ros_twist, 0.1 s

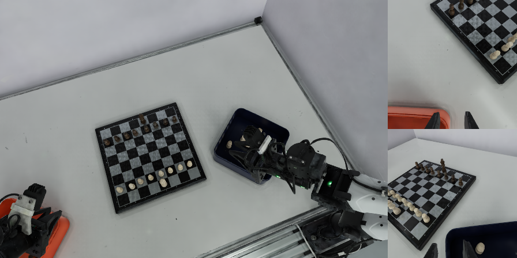R 278 -191 140, 73 56 -39, 57 -81 -11, 26. L 290 297 134, 49 -40 -77, -63 -78 0, 24. Camera 127 -12 771, 36 -14 -92, -36 -93 0

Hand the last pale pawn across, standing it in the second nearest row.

finished: true
